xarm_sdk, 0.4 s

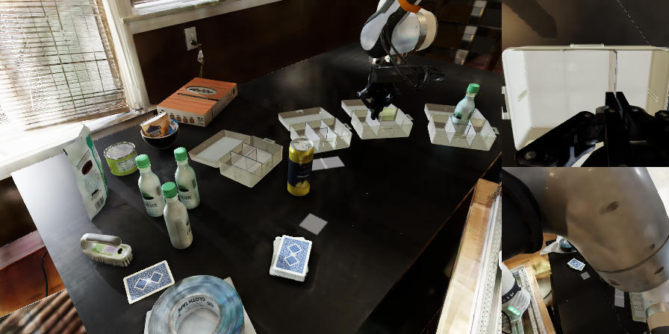R 427 -461 60, -4 1 -100, 77 64 -3, 5. Camera 195 495 546, 49 -63 -60, -80 -60 -3
arm.set_servo_cartesian([427.3, -460.9, 59.8, -178.4, -2.2, 129.6])
arm.set_gripper_position(47)

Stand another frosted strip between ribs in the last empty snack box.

arm.set_servo_cartesian([427.7, -462.7, 54.7, -178.0, -2.2, 129.6])
arm.set_gripper_position(2)
